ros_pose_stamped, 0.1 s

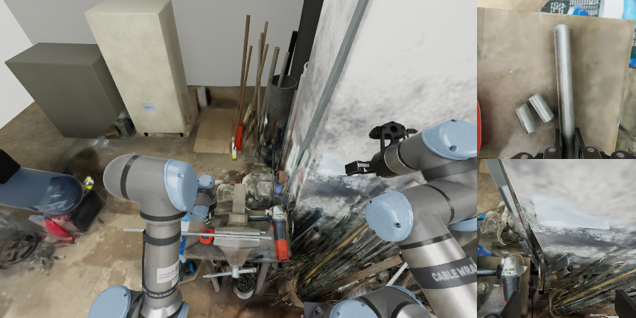R 372 -392 545, 45 0 -89, 3 -100 1, 88. L 470 146 16, 0 0 -100, 99 12 0, 14. Camera -73 -21 1079, 67 3 -74, 6 -100 1
right_pose: {position: {x: 0.3721, y: -0.3923, z: 0.5453}, orientation: {x: 0.973, y: 0.016, z: 0.232, w: 0.001}}
right_gripper: {position: 0.0876}
left_pose: {position: {x: 0.4702, y: 0.1457, z: 0.0156}, orientation: {x: -0.665, y: -0.747, z: 0.000, w: 0.000}}
left_gripper: {position: 0.0144}

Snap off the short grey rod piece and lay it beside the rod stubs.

left_pose: {position: {x: 0.4701, y: 0.1443, z: 0.0157}, orientation: {x: -0.666, y: -0.746, z: 0.001, w: 0.000}}
left_gripper: {position: 0.0028}
